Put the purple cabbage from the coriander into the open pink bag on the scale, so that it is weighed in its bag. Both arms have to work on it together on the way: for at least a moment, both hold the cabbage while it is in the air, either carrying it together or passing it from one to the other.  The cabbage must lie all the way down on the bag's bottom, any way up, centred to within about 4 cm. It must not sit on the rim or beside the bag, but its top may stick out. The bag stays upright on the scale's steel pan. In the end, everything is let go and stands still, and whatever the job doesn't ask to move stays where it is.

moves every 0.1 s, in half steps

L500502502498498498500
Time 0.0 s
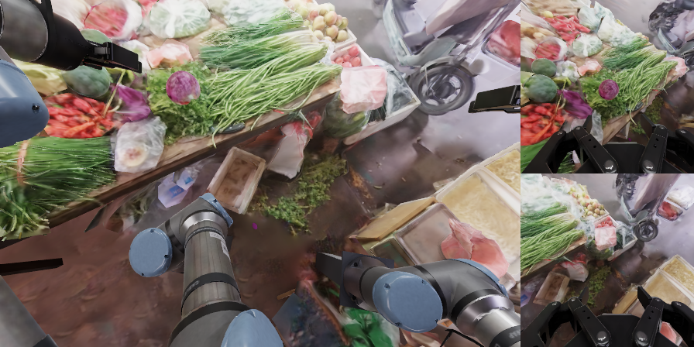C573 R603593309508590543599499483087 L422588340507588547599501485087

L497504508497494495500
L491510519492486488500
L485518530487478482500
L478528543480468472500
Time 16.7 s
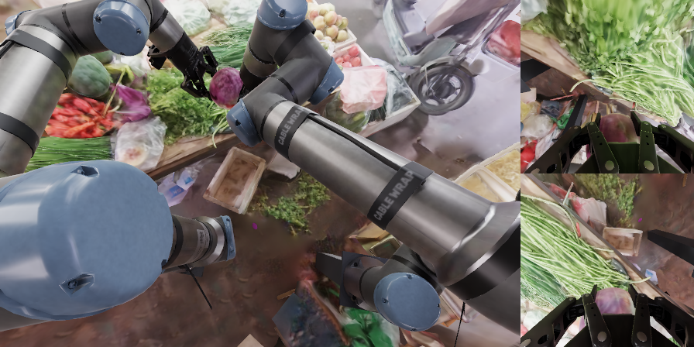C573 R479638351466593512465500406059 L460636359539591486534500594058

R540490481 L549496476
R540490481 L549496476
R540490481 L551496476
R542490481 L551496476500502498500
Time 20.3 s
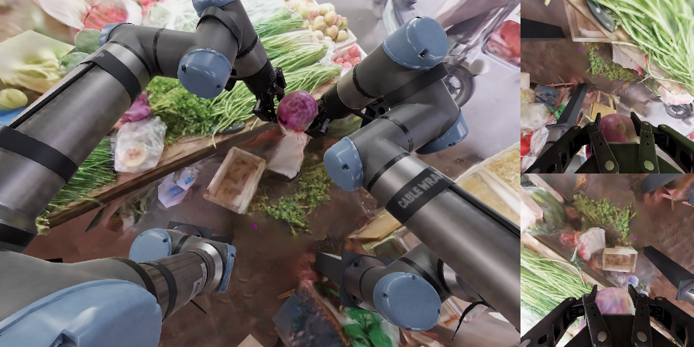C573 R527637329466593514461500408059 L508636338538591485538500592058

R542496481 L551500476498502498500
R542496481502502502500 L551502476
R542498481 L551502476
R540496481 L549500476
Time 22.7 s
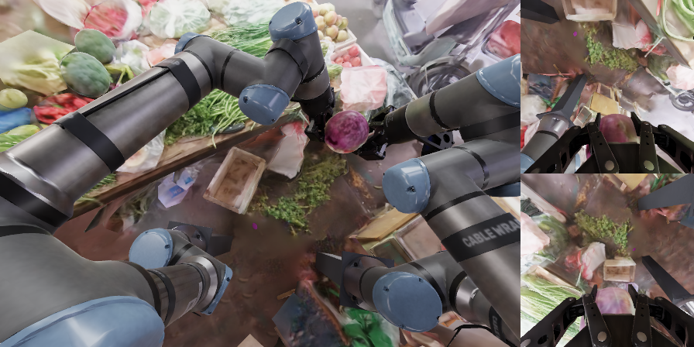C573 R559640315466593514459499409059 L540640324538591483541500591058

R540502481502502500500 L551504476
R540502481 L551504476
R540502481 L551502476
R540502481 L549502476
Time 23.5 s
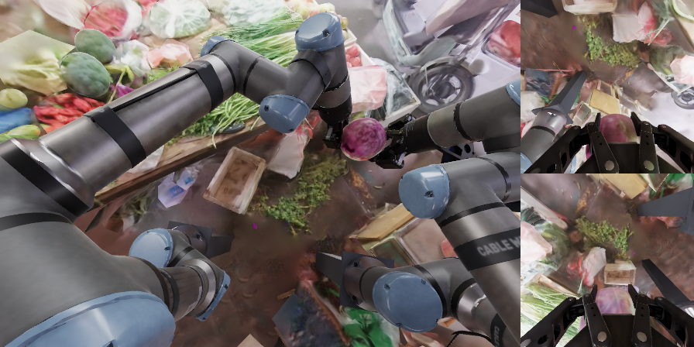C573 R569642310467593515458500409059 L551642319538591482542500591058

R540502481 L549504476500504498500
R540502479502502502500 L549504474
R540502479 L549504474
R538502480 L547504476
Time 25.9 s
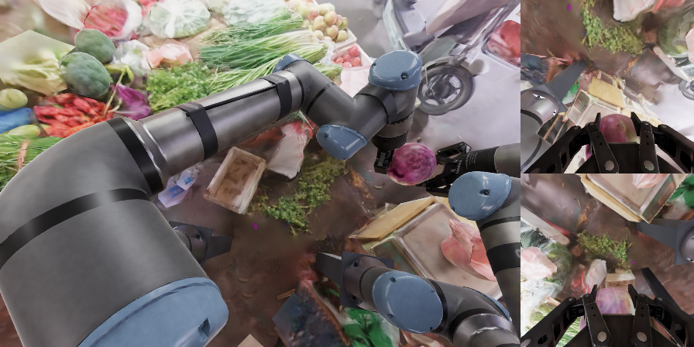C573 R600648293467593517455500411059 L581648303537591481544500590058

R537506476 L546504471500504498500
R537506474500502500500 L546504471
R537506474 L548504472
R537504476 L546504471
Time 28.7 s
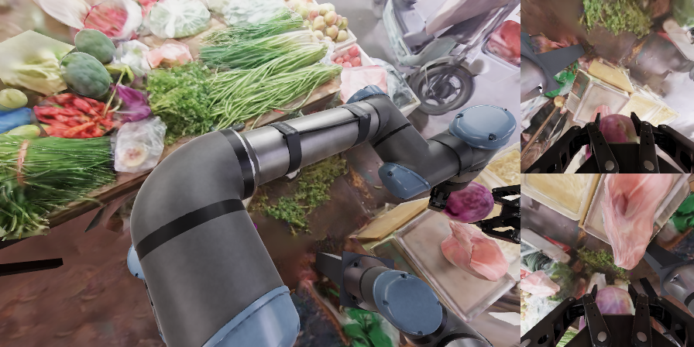C573 R632654269468593517452500412059 L614654279537591480548500588058

R534504469 L541502464
R534504469502502502500 L541500464
R534504469 L541500462
R534504467 L541500462
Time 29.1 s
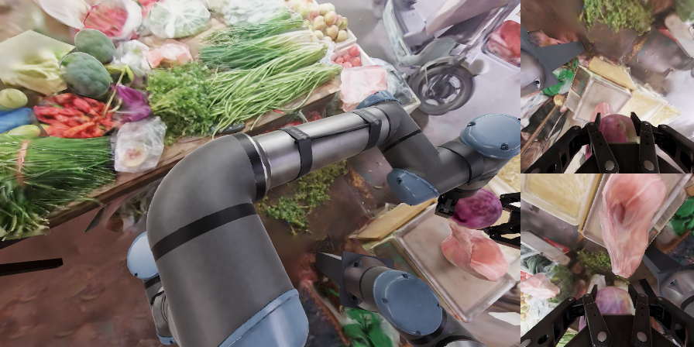C573 R636655265468593518452500413059 L618655275537591480548500588058

R534504467 L541500462
R534504467 L541502462
R534504467 L541502462500502500500
R532504469 L539502464
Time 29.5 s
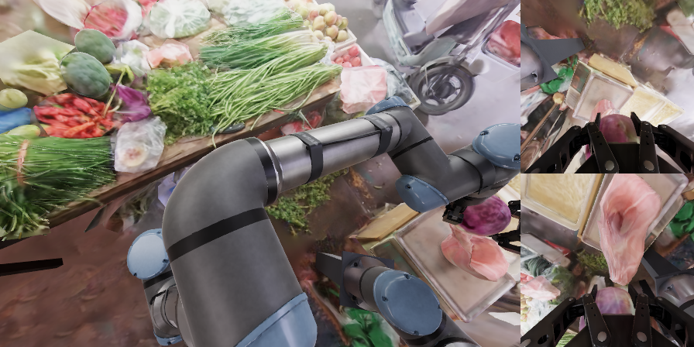C573 R641656261467593518451500413059 L623656271537591480548500588058

R522502477 L529500473
R520502479 L527500472
R520502479 L527500474
R520502479500502500500 L527500474
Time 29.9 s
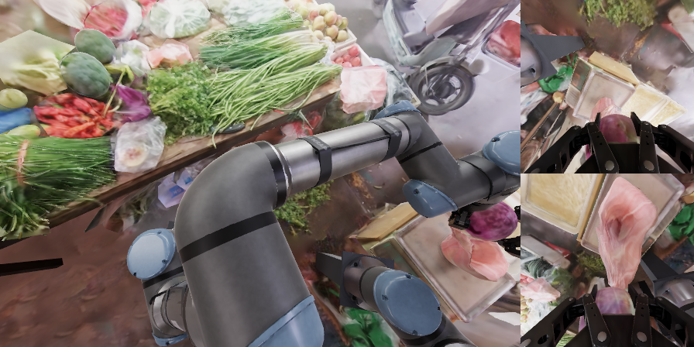C573 R644656258468593518451500413059 L626657269536591480549500587058

R520502479 L527500474498502498500
R520502481 L526498476
R517500483 L524498476
R515500484 L522498477
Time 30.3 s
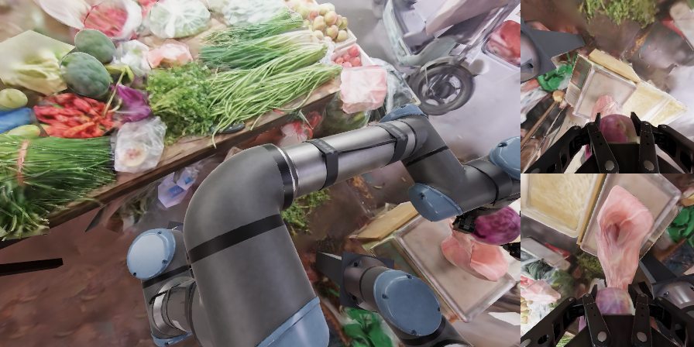C573 R646657256468593518451500413059 L629657266536591479549500587058

R515500484 L520498479
R513500486 L520498481
R510500488 L517498483
R510500490 L517496483
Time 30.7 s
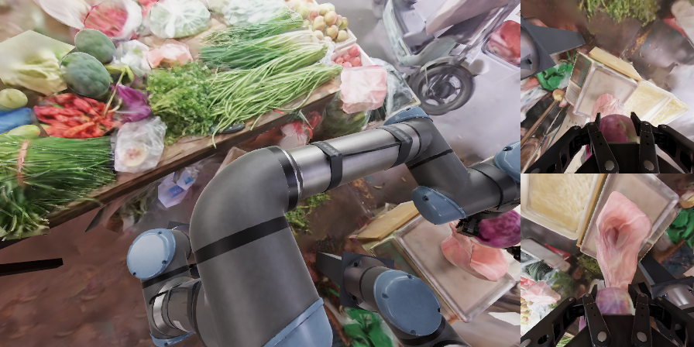C573 R648657254468593518451500413059 L630657264536591479549500587058

R508500491 L515496484
R508500491 L515496486
R505500493 L513496486
R505500493 L512496488
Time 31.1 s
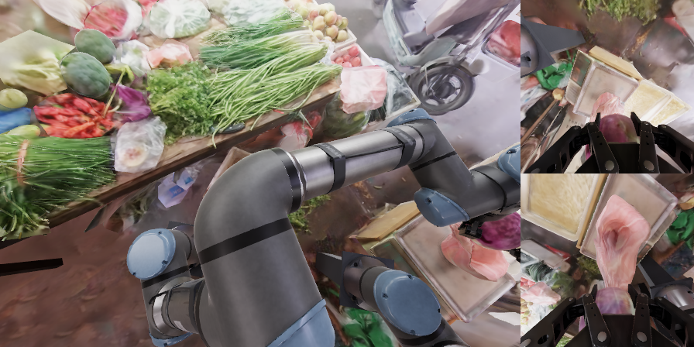C573 R649657253468593518450500413059 L632658263536591479549500587058

R505500495 L512496488
R503500494 L510496490500502500500
R503500494 L510496490
R503500494 L510496490
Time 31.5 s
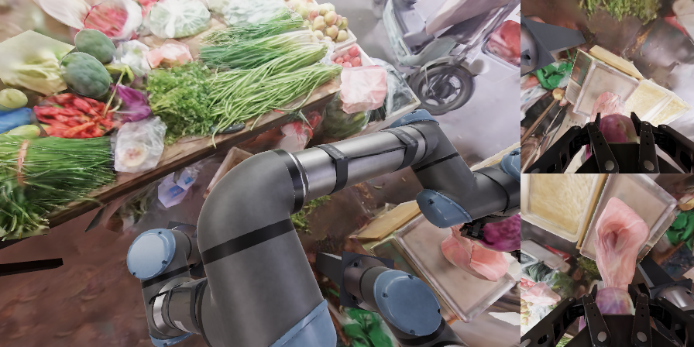C573 R650657252468593518450500413059 L632658262536591479549501587058

R503500494 L510496490
R503500496502502502500 L510496490
R503500496 L510496490
R503498496 L510496490
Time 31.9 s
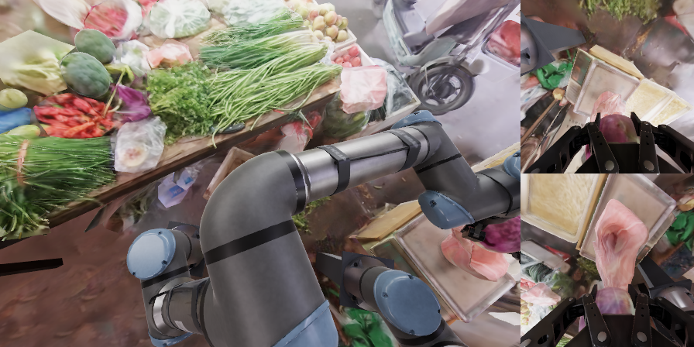C573 R651658251468593518450500413059 L633658262536591479550501587058

R503498496 L510496490
R503498496 L510496492
L508496491
L507496493
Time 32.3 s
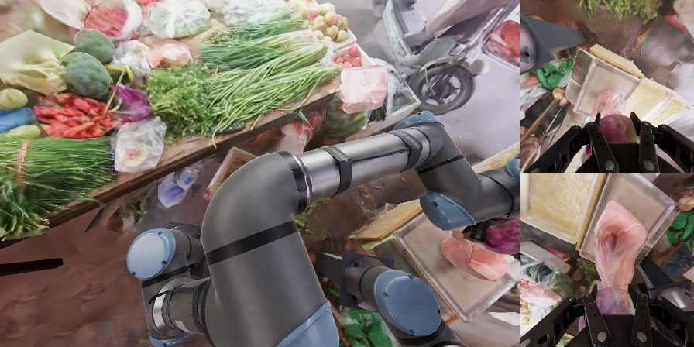C573 R652658250468593518450500413059 L634658261536591479550501587058

L505496495
L505496495
L505496495
L505496497
R498498502 L505494497
R498498502 L503494496
R498498502 L503494496
R498498502 L503494496
R498498502 L503494496
R498498502 L503494496
R497498504 L503494496
R503504494 L510502488
R508512487 L516508480
R516518478 L521514473
R519522473 L526518468
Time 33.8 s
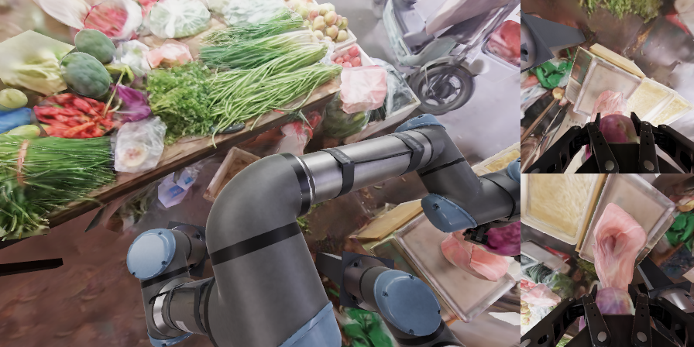C573 R653659249468593518450500414059 L635659259536591479550501587058

R521524471 L528520464
R524524470 L531522463
R524524470 L531522463
R524526470 L530524465
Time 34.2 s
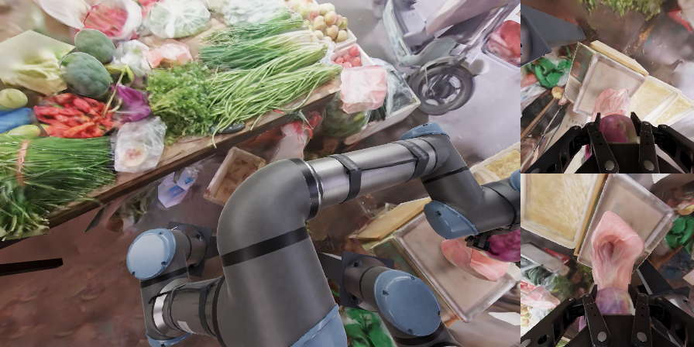C573 R656662245468593518450500414059 L638663256536591479550501587058

R521528471 L528526464
R521530471 L528526466
R521532473 L526528466
R521532473 L526528466
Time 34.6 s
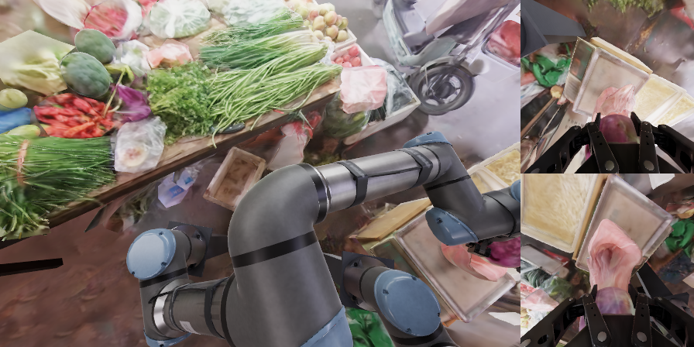C573 R659666241468593519450500414059 L641666252536591479550501587058

R521532473 L526528466
R521532473 L528528466
R519534475 L525530470
R516538478 L523532473
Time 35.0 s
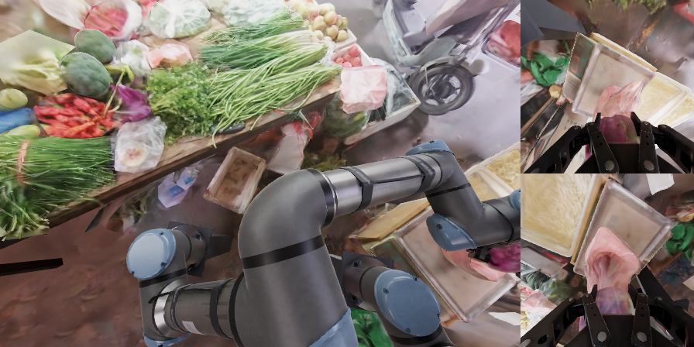C573 R661670238468593519450500414059 L643671249536591479550501587058

R514540480 L521536475
R511542482 L518538477
R511544484 L518538477
R511544484 L518538479
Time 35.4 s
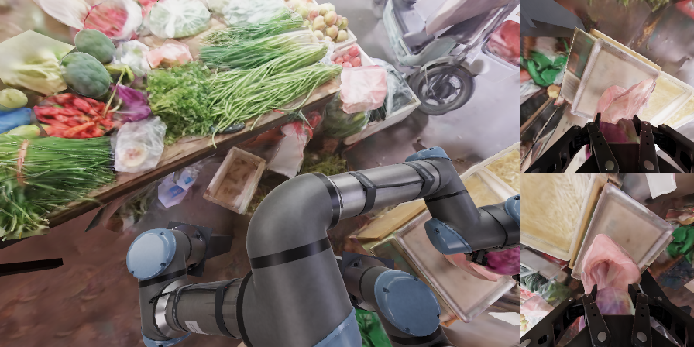C573 R663674236468593519450500414059 L645675247536591479550501587058

R509544483 L518538479
R506544487 L515538482
R504544490 L513538486
R501542494 L510536490
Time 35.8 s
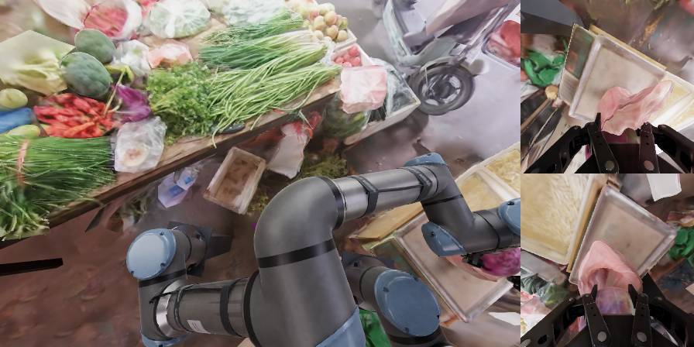C573 R665680234468593519450500414059 L647681245536591479550501587058

R501540496 L508534491
R498536498 L505530493
R498534498 L505528493
R496530499 L503526492
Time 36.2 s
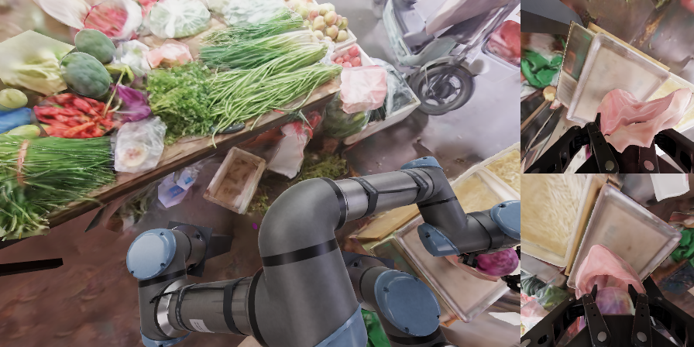C573 R665685234468593519450500414059 L647685244536591479550501587058

R496528499 L505524495
R496524499 L505520495
R496522499 L503518494
R496520499 L503516494
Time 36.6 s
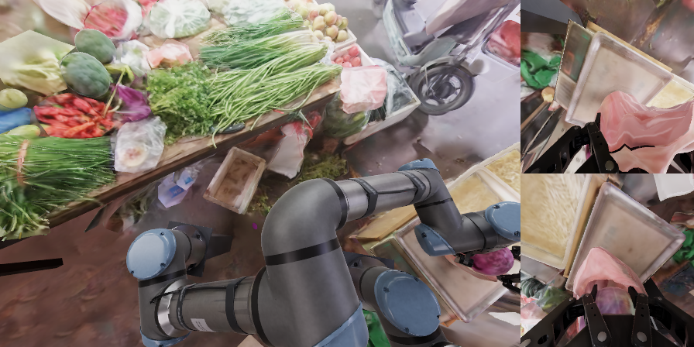C573 R665688234468593519450500414059 L647688244536591479550501587058

R496518499 L503514494
R496516499 L503514494
R496512499 L503508494
R496512499 L503508494
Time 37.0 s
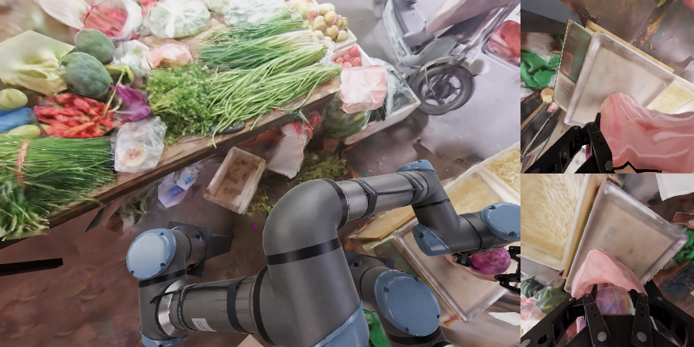C573 R665690234468593519450500414059 L647690244536591479550501587058

R496510499 L503508494
R496510499 L503506494
R496510499 L503506494
R496510499 L503506494
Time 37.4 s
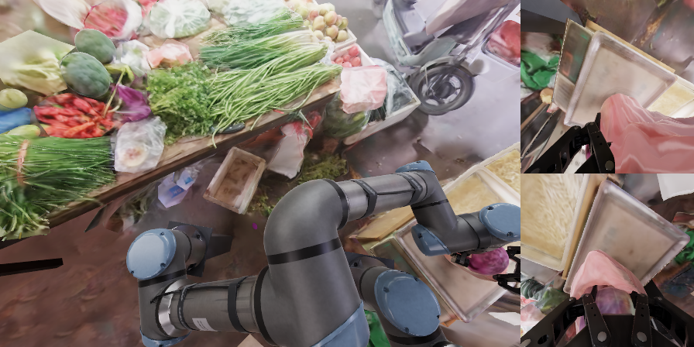C573 R665691233468593519450500414059 L647691244536591479550501587058

R496510501 L503506496
R496508501 L503506496
R496508501 L503506496
R496506501 L503504496
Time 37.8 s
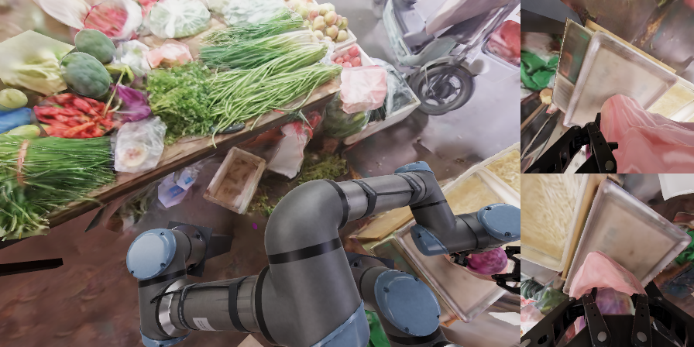C573 R665692233468593519450500414059 L647692244536591479550501587058

R496506501 L503504496
R496508501 L503504496
R496508501 L503504496
R496508501 L503504496
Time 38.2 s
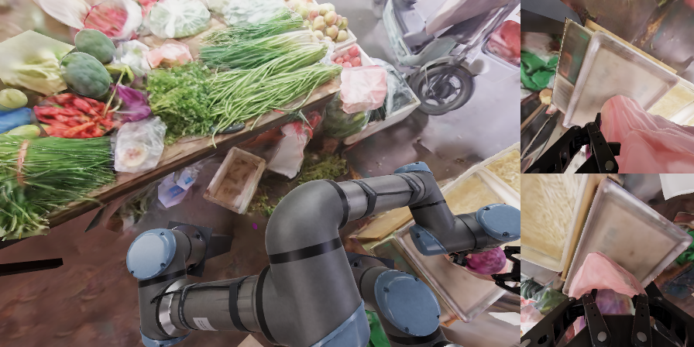C573 R665693233468593519450500414059 L647693244536591479550501587058

R496508501 L503504496
R496506501 L503502496
R496504501 L503502496
R496502501 L505500497
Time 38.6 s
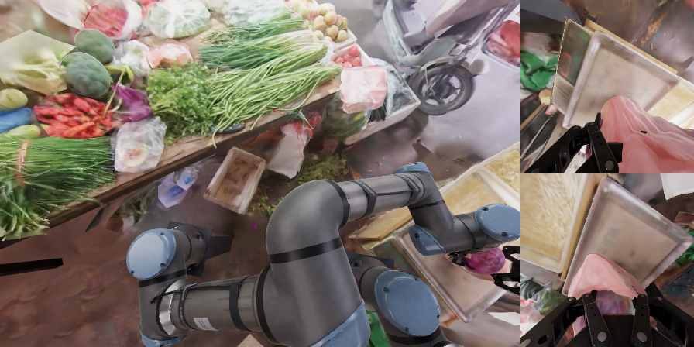C573 R665693233468593519450500414059 L647694244536591479550501587058

R496502501 L505498497
R496500501 L503498496
R496500501 L503496496
R496500501 L505496497
R496500501 L505496497
R496500501 L505496497
R496500501 L505496497
R496500501 L505496497
R496500501 L505496497
R496500501 L505494497
R496500501 L505494497
R496500501500500500507 L505494497500502498508
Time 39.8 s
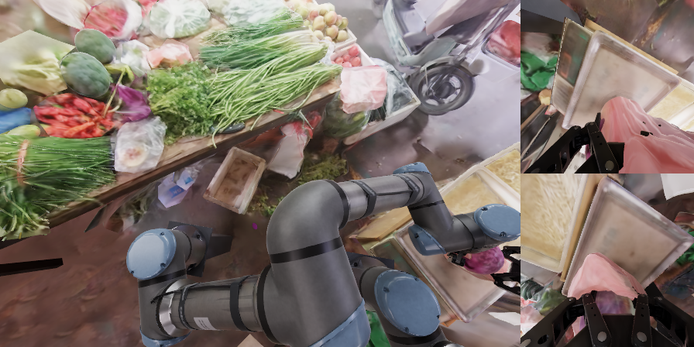C573 R665694233468593519450500414059 L647694244536591479550501587058

R496500501500500500507 L505494497500502498508
R496500501500500500507 L505494497500502498508
R496500501500500502507 L505494497500502498508
L505494497500500498505
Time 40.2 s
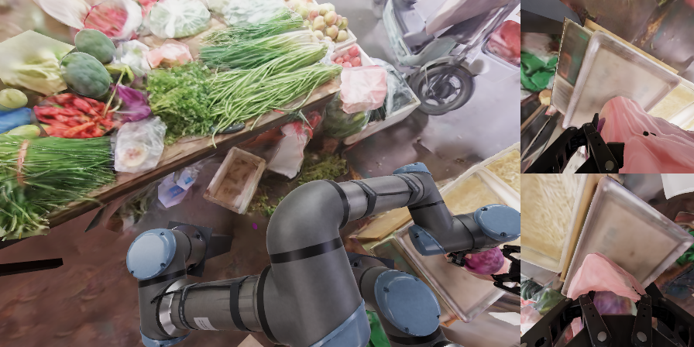C573 R665694233468593518450500413066 L647694244536591479550500587066

L505494497
L505494497
L503494496
L502496498
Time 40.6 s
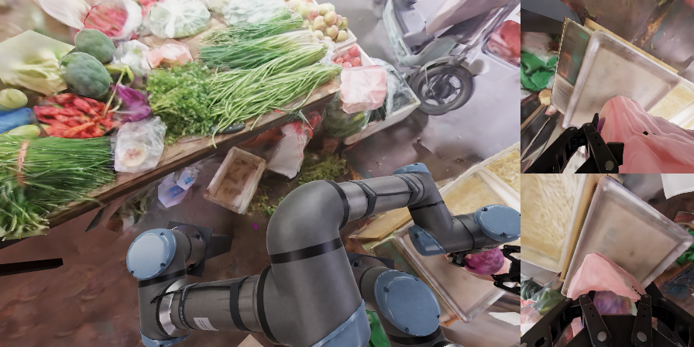C573 R665694233467593518450500413066 L647694244536591479550500587066

L502496498
L502496498
L502496498
R500498500502500500507 L502494498500502498507
R500498500502500500507 L502494498500502498507
R500498500502500500514 L500494498500502498513
R500498500500500500514 L500494500500500500513
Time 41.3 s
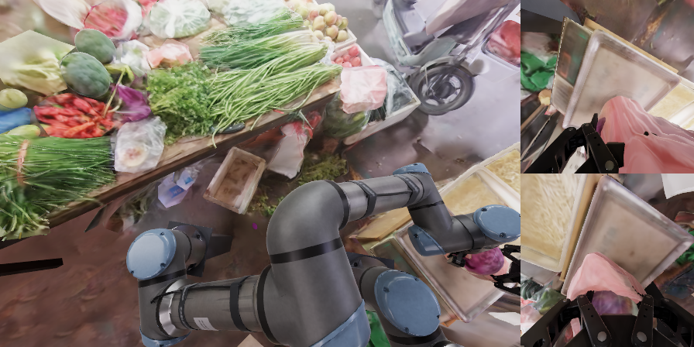C573 R665694233467593519450500413071 L647694244536591479550500587069

R502500498500500500509 L500494500500500500510
R502500498500500500507 L500494502500500500506
R504500499 L498494502
R505500497 L497496504
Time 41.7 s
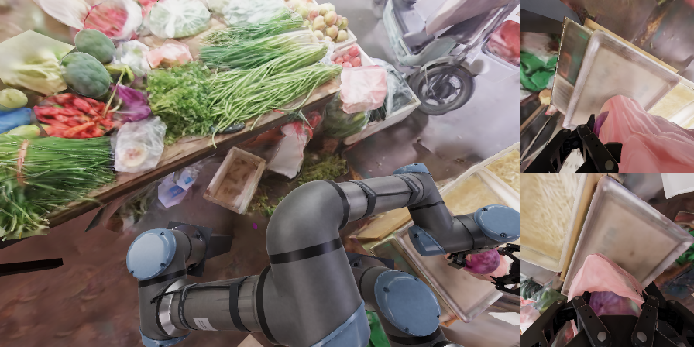C573 R665694233467593519450500413080 L647694243536591479550500586079

R505500497 L495498503
R507498497 L493500505
R507498495500500500508 L493502505500500500508
R509500495500500500508 L491502507500500500508
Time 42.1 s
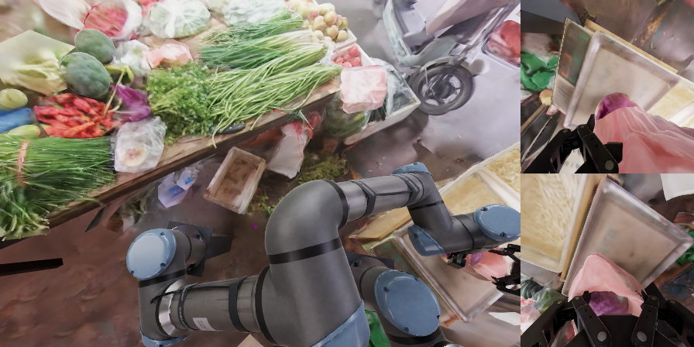C573 R666694233467593519450500413080 L647693244536591479550500586079

R509494495500500500508 L488492508500500500508
R509486493500500500508 L486480510500500500508
R509480493 L484470511500500500505
R509476493 L482464513
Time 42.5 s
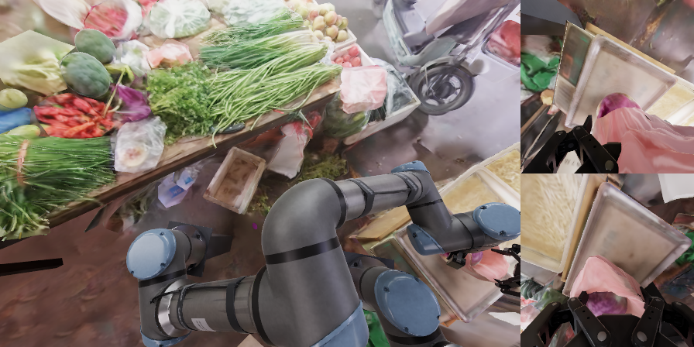C573 R667693232467592519450500413088 L645691244537591479551500586087

R511472494 L482460513
R511470494 L482458513
R511470494 L482458513
R511470494 L480458513
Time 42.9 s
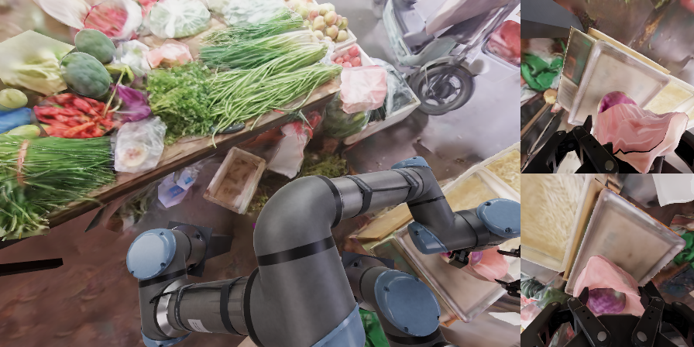C573 R668689232467592519450500413088 L643686246537591479551500586087

R509470493 L479458515
R509470493 L479458515
R509468493 L479458515
R511468494 L480458513
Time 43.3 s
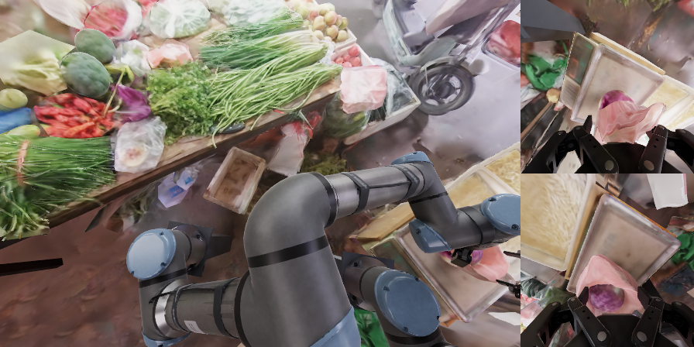C573 R669686231467592519450500413088 L641681247537591479551500586087

R509472495 L484464511
R509474495 L484464511
R509474493 L484464511
R509472493 L482462513
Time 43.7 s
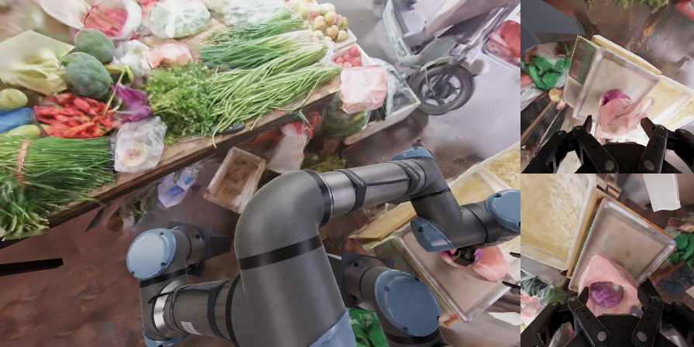C573 R670683230467592519450500413088 L639676248537591479551500586087

R509470493 L482460513
R511470494 L480458513
R511470494 L480458513
R511470494 L480458513
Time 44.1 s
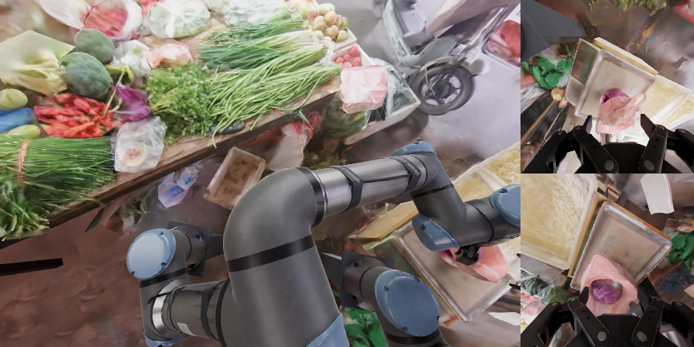C573 R671679230467592519450500413088 L637670249537591479551500586087

R509472493 L482462511
R507480495 L486474510
R505486497 L491484507
R502492498 L495492505
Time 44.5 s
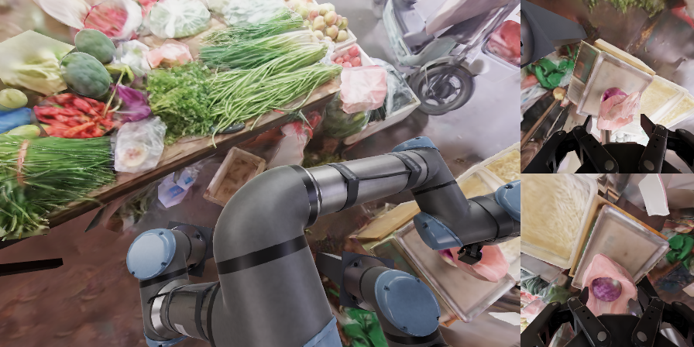C573 R672677229467592519450500413088 L635666250537591479551500586087

R502494498 L497498504
R500496500
hold
hold
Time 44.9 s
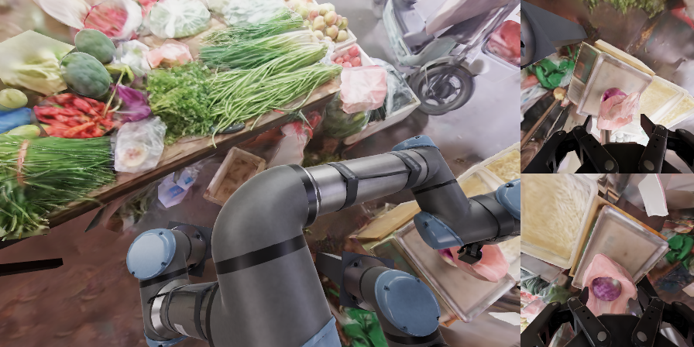C573 R672676229467593519450500413088 L635666251536591479551500586087

hold
hold
hold
hold
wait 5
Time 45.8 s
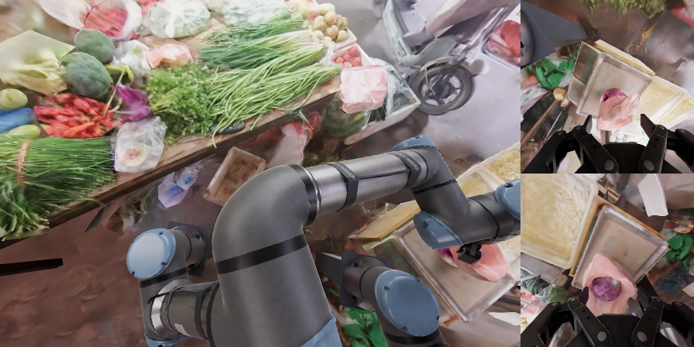C573 R672676229467593519450500413088 L635667251536591479550500586087

hold
hold
hold
hold
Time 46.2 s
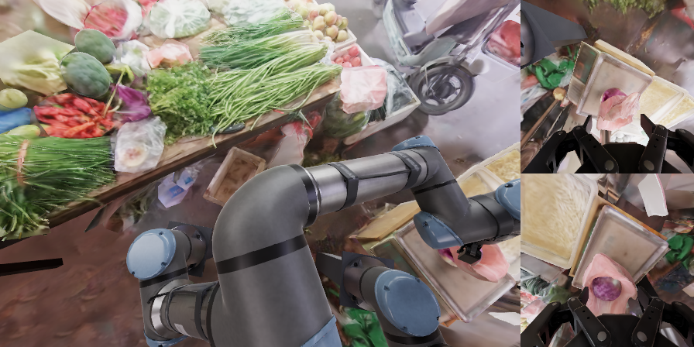C573 R672676229467593519450500413088 L635666251536591479550500586087

hold
